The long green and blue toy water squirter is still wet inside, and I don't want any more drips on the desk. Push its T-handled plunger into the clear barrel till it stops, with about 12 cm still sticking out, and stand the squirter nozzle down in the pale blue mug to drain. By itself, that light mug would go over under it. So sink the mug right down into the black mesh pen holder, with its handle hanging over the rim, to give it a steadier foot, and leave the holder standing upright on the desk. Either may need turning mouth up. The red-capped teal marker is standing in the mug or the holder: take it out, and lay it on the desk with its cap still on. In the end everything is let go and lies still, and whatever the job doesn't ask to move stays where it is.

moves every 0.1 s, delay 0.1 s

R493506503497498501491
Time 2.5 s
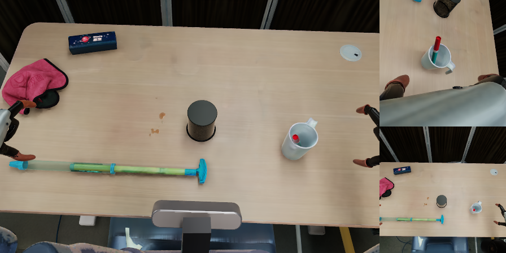C562 R597659328449574544503451587101e621591251 L410660329549579536499459591105e385586258

R486511507494495502490
R476518511490492503479
R472523513488491503483
R470524514488490504478
R471523514488491504485
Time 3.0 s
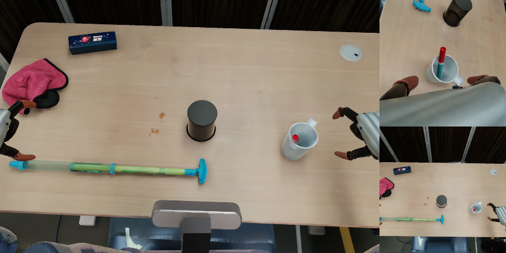C562 R587666333440576527495464593071e620590259 L410660329549579536499459591105e385586258

R476520511490492502486
R481516509492493502491
R488512506495495501494
R491508504497497500500
R495505501
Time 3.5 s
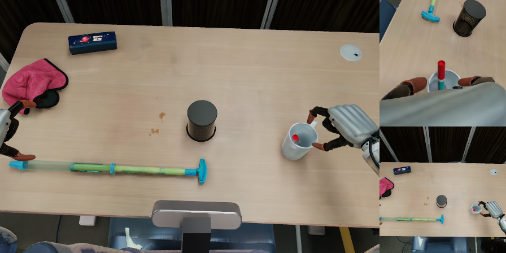C562 R577674338435575509486477596047e618591268 L410660329549579536499459591105e385586258

R499502500
hold
hold
R494507500499499500500
R488514500
R484518500
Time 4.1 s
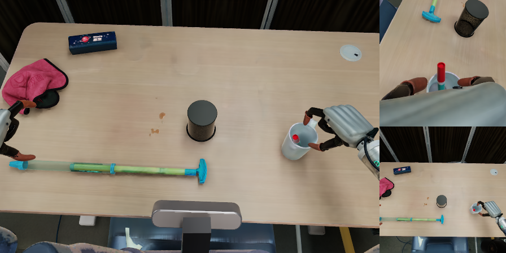C562 R574677339435575507485478596047e617592270 L410660329549579536499459591105e385586258

R485518501500499501500
R488512502
R491507501
R496503501500500500460
R499501501500500500460
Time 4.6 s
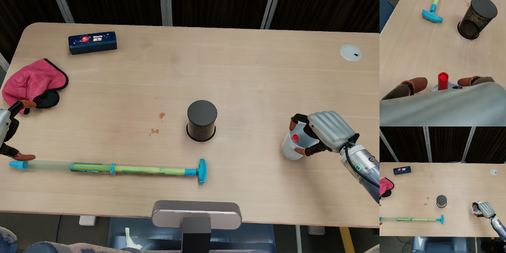C562 R569683338434575506484479596031e615599271 L410660329549579536499459591105e385586258

R500500501500500500491
R500499501500500500491
R500499501500500500491
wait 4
R498489499
R497479498
R496465497
R495456495
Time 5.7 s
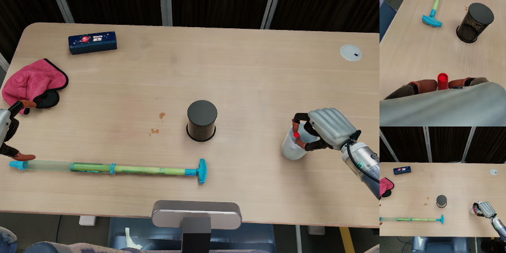C562 R567677338434575505484479596014e616593270 L410660329549579536499459591105e385586258

R494445494501500499491
R495440493
R506456484504496488491
R517474475508492478491
R522487469508491477491
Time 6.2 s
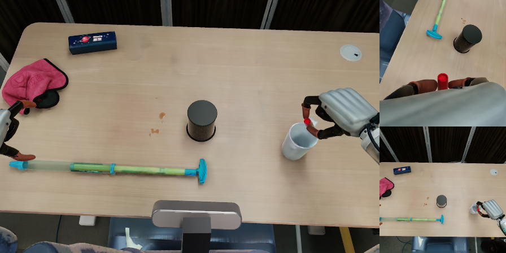C562 R567653332443582506477476594014e618569266 L410660329549579536499459591105e385586258

R523491470508491476491
R522502473508491476491
R521511477508491477491
R521531484507492477491
R520545491507492477491
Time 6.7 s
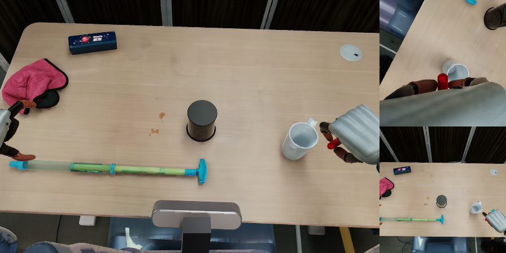C562 R578654320484598514450479584014e618563258 L410660329549579536499459591105e385586258

R516557497506493481491
R513562502506493483491
R511562503505494484491
R510561504505494485491
R509555504505494486491
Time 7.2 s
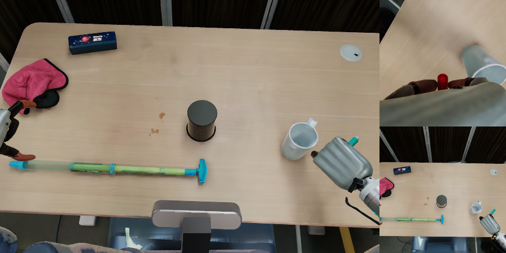C562 R587683320517595526434491575014e620589259 L410660329549579536499459591105e385586258

R508549503504495487491
R505540501503496491491
R503534500502497494491
R501528499501498497491
R499526499
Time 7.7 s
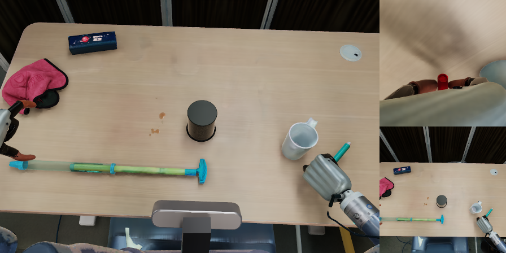C562 R591704322532589533428500570014e614609259 L410660329549579536499459591105e385586258

R498520498
R498514498
R499507498
R499503498
R499501498
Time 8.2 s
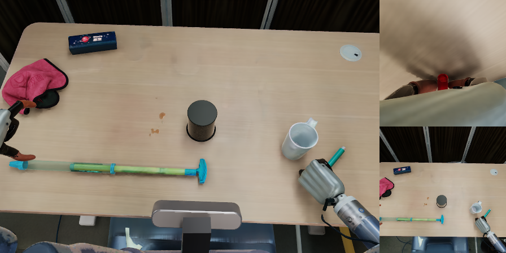C562 R591711322532589533428500569014e610617259 L410660329549579536499459591105e385586258

hold
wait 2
R500500499500500499523
R500499500500500499523
R500499500500500500512
R502499501500500500505
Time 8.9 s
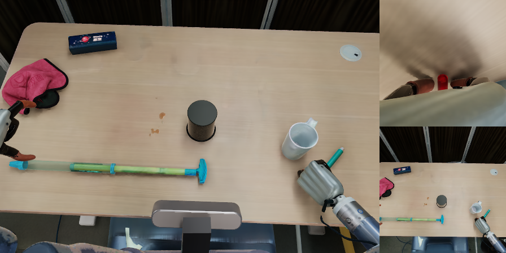C562 R590711321532589533428500569024e611616259 L410660329549579536499459591105e385586258

hold
hold
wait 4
R497490497
R495481495
R491470494500501501506
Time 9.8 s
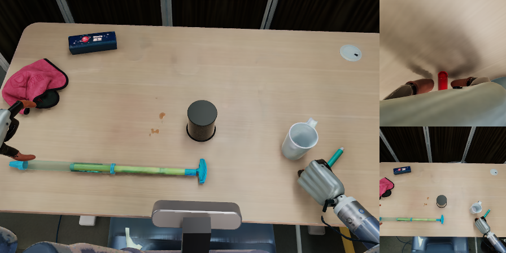C562 R590708321532588534427500569025e612614259 L410660329549579536499459591105e385586258

R487463492500501500506
R468469496499500501515
R453478501497500502514
R442483504497499504520
R442486505497499504516
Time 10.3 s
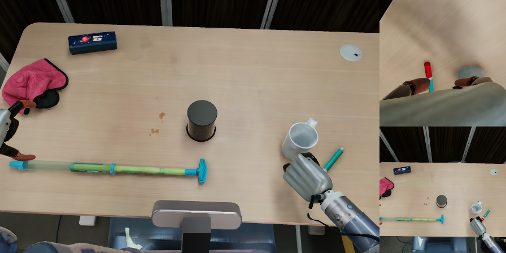C562 R574694320532589533426501568040e616605259 L410660329549579536499459591105e385586258

R441488504496499504521
R440487504496499504516
R439486505496499504521
R438487504496499505516
R439487505497500504520
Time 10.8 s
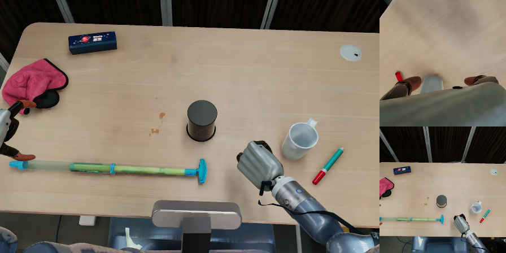C562 R543686323527591530424502565069e610613267 L410660329549579536499459591105e385586258

R440487506496499504516
R444488518495498505516
R449489530495498505512
R462493542495497504508
R472496548495496504505
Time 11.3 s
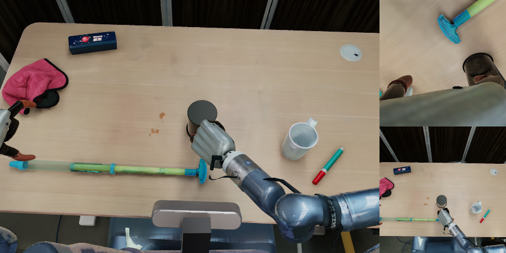C562 R516681333520595524421501562093e594618285 L410660329549579536499459591105e385586258

R485497549496497503500
R488497544496497503500
R490498534497498503500
R492498528498498502500
R494500518
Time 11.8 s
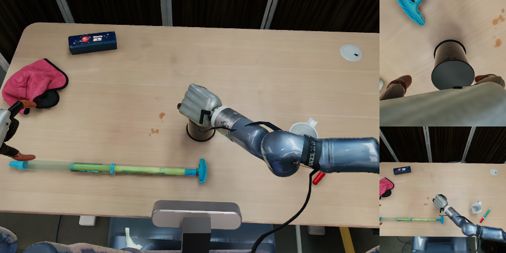C562 R509680354514597518419500558095e588607296 L410660329549579536499459591105e385586258

R497499514499499501500
R498500505
R500499502
hold
hold
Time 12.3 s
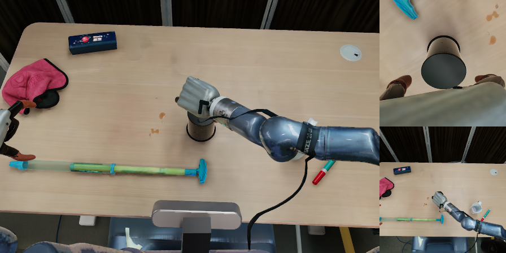C562 R508680359512598517418500557095e586606298 L410660329549579536499459591105e385586258

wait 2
R500509503
R501518505
R503523504
R502523503
R502518502
R501512501
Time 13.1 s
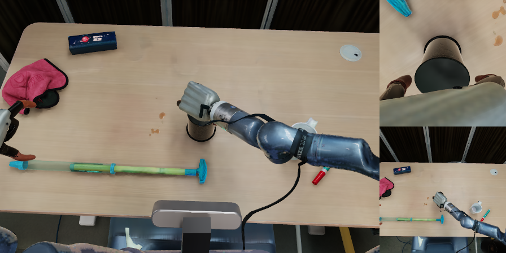C562 R509688361512598517418500557095e585613295 L410660329549579536499459591105e385586258

R500506501500501501460
R500503501500501500460
R501501500500500500460
R501501500500500500460
R501501500500500500460
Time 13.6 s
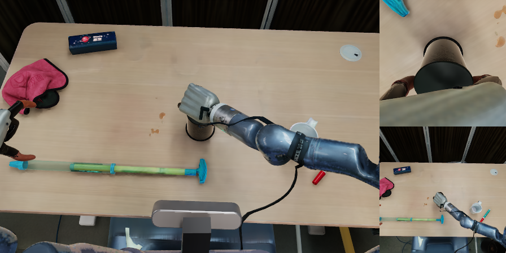C562 R508690361512598517418500557082e584615294 L410660329549579536499459591105e385586258

hold
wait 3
R501491500
R501481500
R499471501498502505490
R500469501496503510490
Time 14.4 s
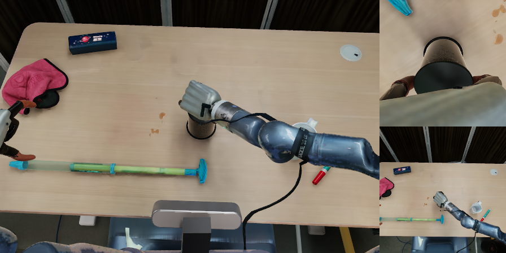C562 R509686361510598516418499558082e586613294 L410660329549579536499459591105e385586258

R502475503495506516490 L509499504499501498500
R502483502493508521490 L517498508499501496500
R501488500491508523490 L529496515499502493500
R501487501491508523490 L537496519498503491500
R502487502492508523490 L548495522498505489500
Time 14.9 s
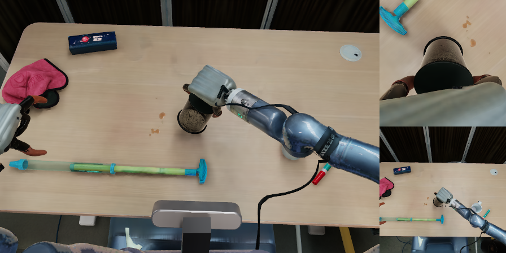C562 R509676361478597504430481569082e593617286 L418659333555576534498461592105e385587262

R502487502492508523490 L552495525498505488500
R502487501491508523490 L555495526497505487500
R501486501491508523490 L556494526497505486500
R501487501491508524490 L557494526497505486500
R501487501491508524490 L557494526497505487500
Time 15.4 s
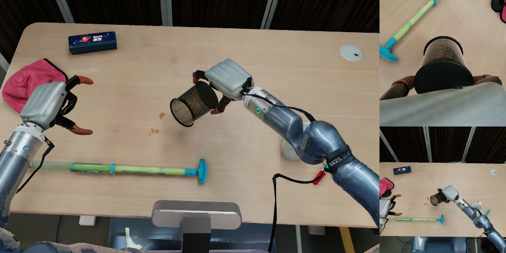C562 R511670362440580496452468582082e591630271 L444657345573564525497466594105e389591273

R501486502491509524490 L556494524497505487500
R500485502492509524490 L554494523498504487500
R501486501492508523490 L546496521498504489500
R501487501492508522490 L542496518498504491500
R501488501493507519490 L532497515498503493500
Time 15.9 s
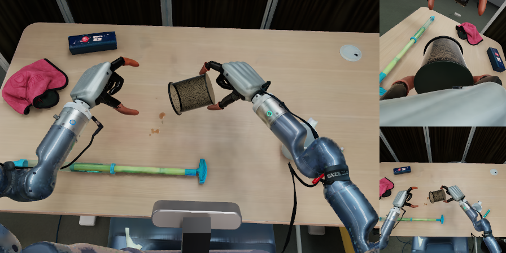C562 R511664363412548498480467592082e583639261 L469654357586548517497472596105e397599285

R500489501494506517490 L527497511498502493500
R501491501495505514490 L518499508499501496500
R501492501496504512490 L513499505500501497500
R499494500497502509490 L507499503
R498495500498501506490 L503499501
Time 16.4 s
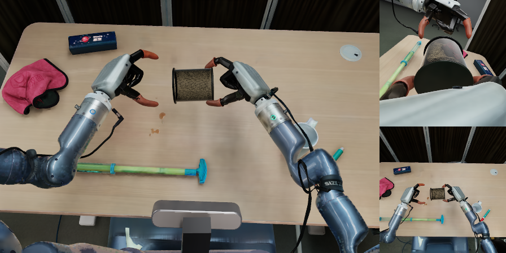C562 R512660363403524504497473596082e578641257 L479653361590541513498474596105e401602290

R498496500
R498498499
R498498499
R499497499
R499497500
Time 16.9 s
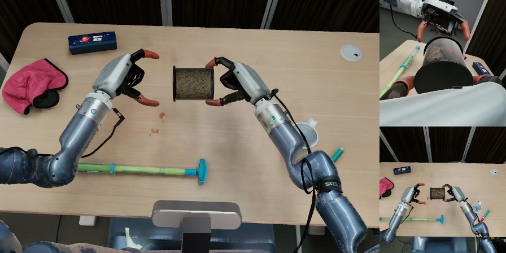C562 R512660363402521504499474597082e579642257 L479653361590541513498474596105e402602291

R499498500
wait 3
L507503502
L514506503499501500500
L519508504
L520509504
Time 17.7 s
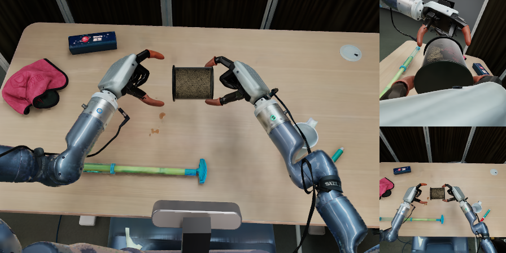C562 R512659363402520504498474597082e579641257 L483655362590541512498474597105e404604292

L519509503
L517508502
L512505502
L509503501
L503502501501500501460
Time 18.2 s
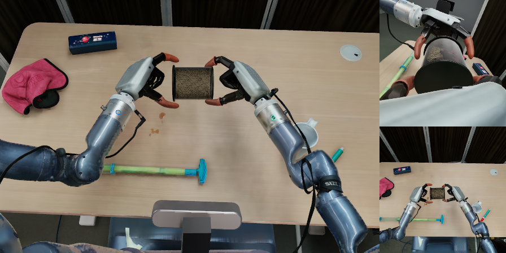C562 R512659363402521504498474597082e579641257 L491658363591541512499475597105e410609295

L501501501500500501460
L499500501500500500460
L499500501500500500460
L499500501501500500460
hold
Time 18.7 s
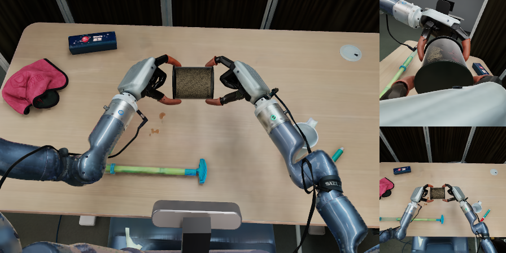C562 R512659363402520504499474597083e579641257 L492659363590541512499475597083e411610295

hold
hold
hold
R500500499500500500525
R500500499500500500525
R500500500500500500519
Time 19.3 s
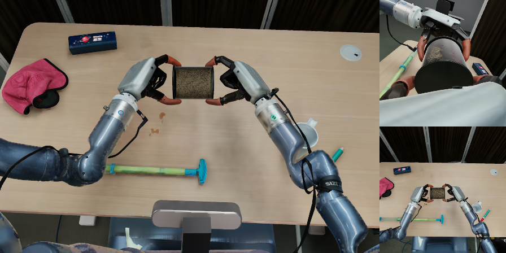C562 R512659363402521504498474596088e579641257 L492659363590541512499474597083e411610295

R502501501499501500505
R502502501
R502501501
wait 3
R509499500 L490500499500501501490
R517497500 L481501499
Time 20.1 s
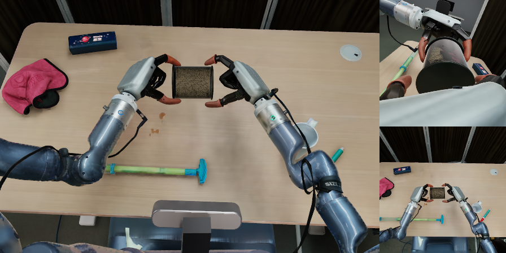C562 R512659363402520504499474597095e580641257 L492659363590541512500474597083e411609295

R527495500 L486505501504504509490
R531494499 L498509501508507515490
R533496499 L507509500510511518490
R531498499 L508511500511512520490
R526500500 L508511501512513521490
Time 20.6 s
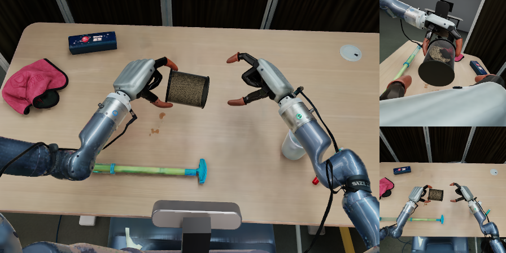C562 R527657363402520504499474597095e589637256 L489663363581558507517465592083e410606296

R522501500e516490504 L508512501512513521490
R515499500e512492504 L508512501512512522490
R509500500 L508512501512512521490
R502500499 L509511500511513521490
L508511501512513522490
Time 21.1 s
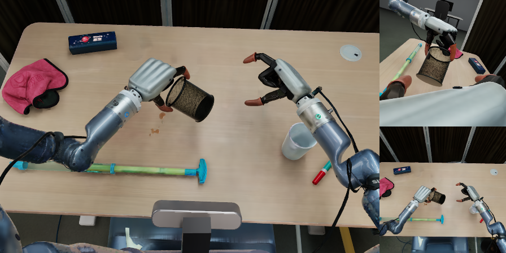C562 R536657363402520505499474597095e595633257 L493670363555583507550460577083e415602302

L509510501512513521490
L508511501511512520490
L509512500511512520490
L509512500512513521490
L510512499511513521490
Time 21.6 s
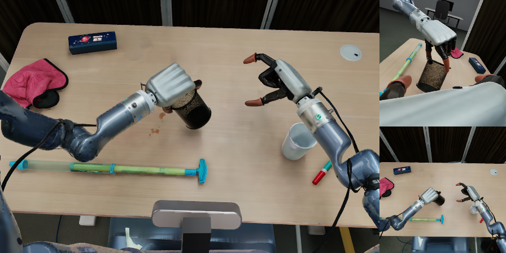C562 R536657363402521504499474597095e595633257 L496676363522596518579471554083e422598307

L510512499511512520490
L509511500510511518490
L509511499508510517490
L508510500507509515490
L507510499506508512490
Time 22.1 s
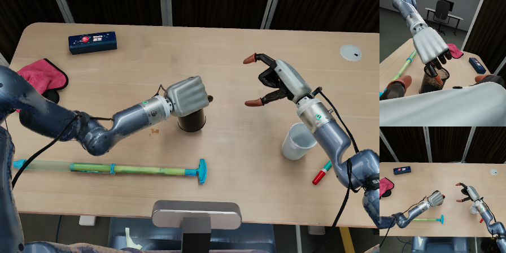C562 R536657363402521504499474597095e595633257 L499682363495594535594493534083e430596311

Re504497503 L504516499504505507490
Re504496503 L503521499502502503490
L502519499
L501513499
L501506500
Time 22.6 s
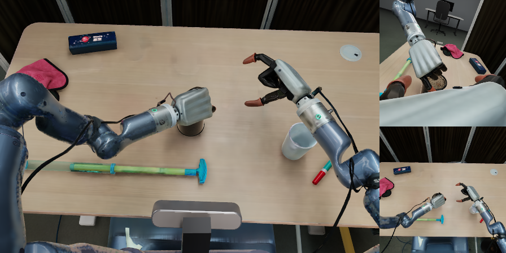C562 R536657363402520504499475597095e596633257 L501690363488591540596500528083e435600311

L501502500
hold
hold
hold
L500499500500500500524
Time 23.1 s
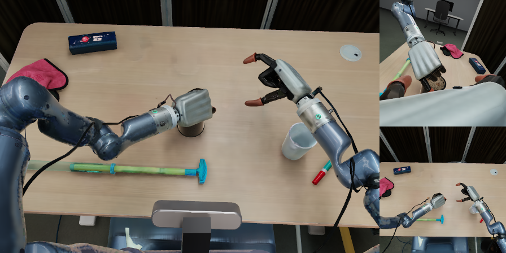C562 R536657363402520504499474597095e596632257 L501691363488591540596500528083e435601311

L500499500500500500524
L500499500500500500518
L499499501500500500506
hold
hold
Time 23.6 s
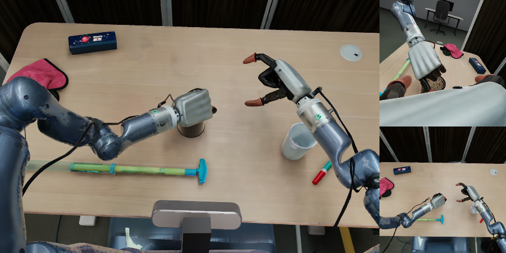C562 R536657363402520504499474597095e597632257 L501691363489591540596500528094e435600311

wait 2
R507503498500500496500 L502492496
R514506495499500492500 L503484492
R525512491497501485500 L501473487
R531515489497501481500 L497467483
R538518487497501478500 L484469474
R542521485496501475500 L472472468
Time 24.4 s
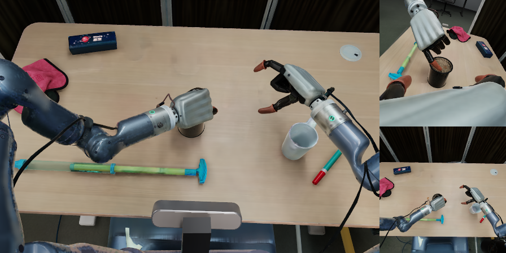C562 R545661359409542503493478597095e604625253 L500680355489591540596500527094e430592312

R545521484496501473500 L463487465
R545520484496502473500 L464495465
R543520484496502474500 L469507469
R542520485496501475500 L474512474
R538517487496501478500 L480513480
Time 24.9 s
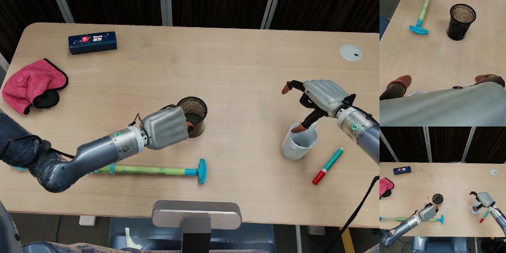C562 R566671351438578500487490599095e615611249 L484676339489591540596500527094e416588307

R533514488497502481500 L485512482
R525511490498501485500 L490509488
R521510492498501488500 L492507492
R515506495499501491500 L497503496
R510504497499500494500 L499501498
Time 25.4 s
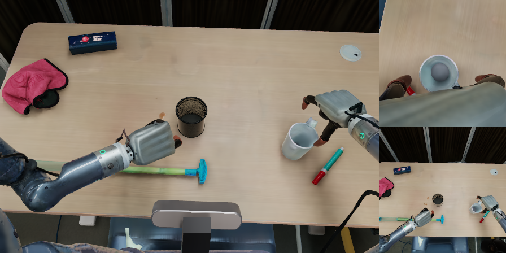C562 R580677345462593496487499599095e618604248 L478681333488591540596500528094e412592303

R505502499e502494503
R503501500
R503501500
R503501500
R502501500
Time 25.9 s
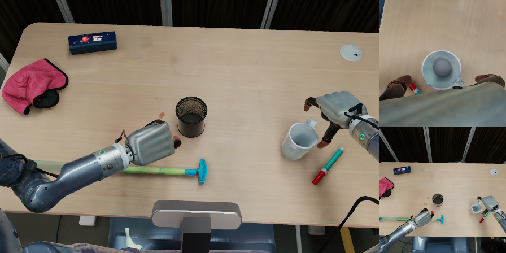C562 R581678345466594495486500599095e619602249 L478681333489591540596500528094e412593303

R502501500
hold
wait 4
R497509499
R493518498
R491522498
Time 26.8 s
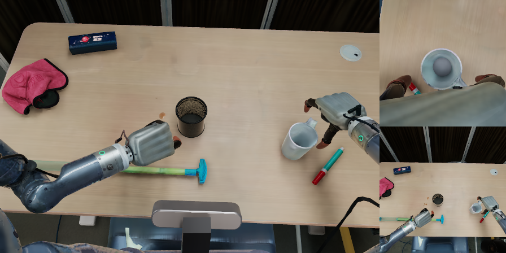C562 R581680344466594495487500599095e618604248 L478681332489591540596500528095e412593303

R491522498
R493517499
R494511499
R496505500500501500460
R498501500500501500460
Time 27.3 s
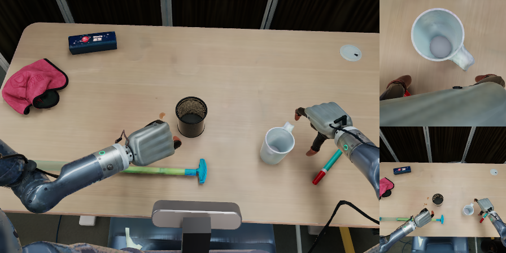C562 R578689344466594495487500599087e614613247 L478681332489591540596500528095e412593303

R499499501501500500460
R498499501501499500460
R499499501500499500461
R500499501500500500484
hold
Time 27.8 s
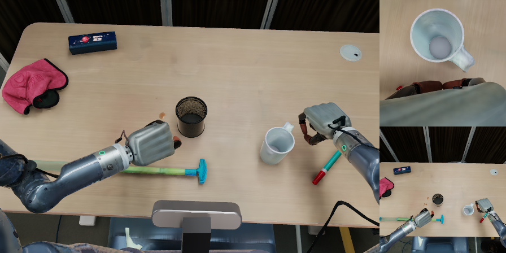C562 R577689344466594496487500599000e614613247 L478681332489591540596500528095e412593303

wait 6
R503491501
R506483501
R504476500500499499521
R499471499500499500521
R484481495500497500540
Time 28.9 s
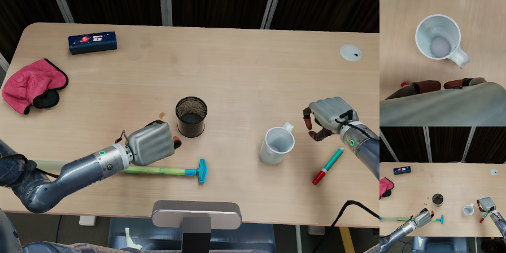C562 R578681344466594496487500599009e617608248 L478681332489591540596500528095e412593303

R475494492500497499540
R473499492499497500540
R478500495499498500540e499501509
R486500496500499500540
R490500497500498500525
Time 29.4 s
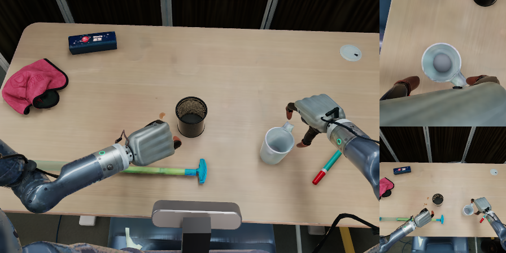C562 R567677341466594494482500598080e618605251 L478681332489591540596500528095e412593303

R496501498500499500510
hold
hold
hold
hold
